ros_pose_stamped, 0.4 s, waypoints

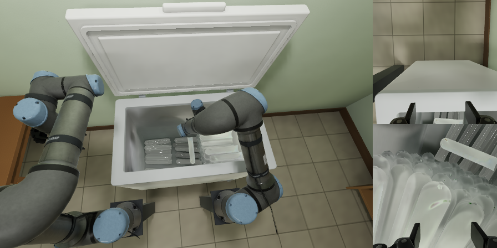R 502 -241 494, -22 -26 -94, 88 36 -31, 64. L 351 409 910, 0 0 -100, 100 0 0, 64. Camera 78 1 1688, 38 -9 -92, -11 -99 5
right_pose: {position: {x: 0.5022, y: -0.2411, z: 0.4944}, orientation: {x: -0.537, y: -0.825, z: 0.174, w: 0.021}}
right_gripper: {position: 0.0642}
left_pose: {position: {x: 0.3505, y: 0.4085, z: 0.9099}, orientation: {x: -0.708, y: -0.706, z: 0.001, w: 0.001}}
left_gripper: {position: 0.0644}

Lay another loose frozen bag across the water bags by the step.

right_pose: {position: {x: 0.4887, y: -0.3504, z: 0.5446}, orientation: {x: -0.708, y: -0.692, z: 0.021, w: 0.140}}
right_gripper: {position: 0.0640}
left_pose: {position: {x: 0.3501, y: 0.4090, z: 0.9098}, orientation: {x: -0.707, y: -0.707, z: 0.000, w: 0.002}}
left_gripper: {position: 0.0638}
